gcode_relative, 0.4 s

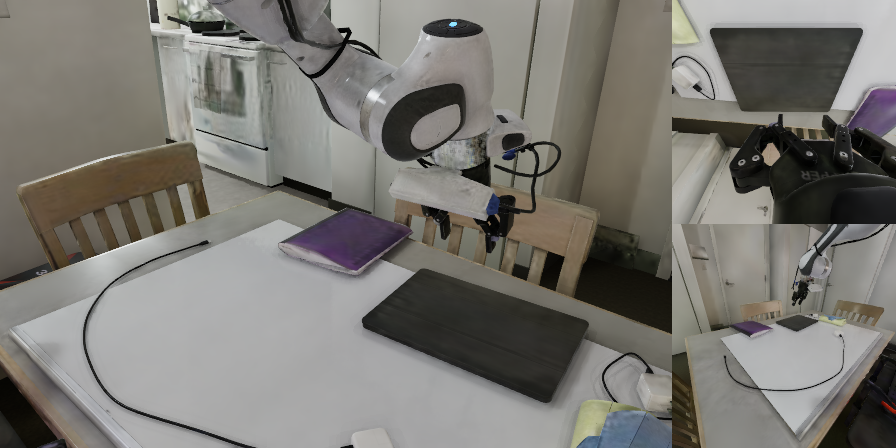R 771 -102 155, 34 3 -94, -10 99 0, 71. Camera 71 -466 535, 67 61 -42, 68 -74 0

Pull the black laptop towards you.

G91 G1 X-0.7 Y0.4 Z0.1 A0.1 B0.1 C0.2 S70.5
